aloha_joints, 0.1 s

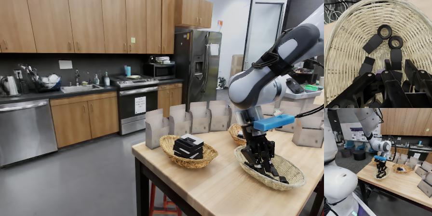R joints 12 1 -17 -137 -3 112 3, 360 -44 37, -48 -1 -88, 11 99 -7, 27. Camera 77 516 423, 84 -45 -31, -47 -88 1
[0.213, 0.025, -0.301, -2.384, -0.044, 1.948, 0.060, 0.31]

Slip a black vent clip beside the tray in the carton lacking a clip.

[0.213, 0.037, -0.301, -2.395, -0.045, 1.967, 0.063, 0.32]
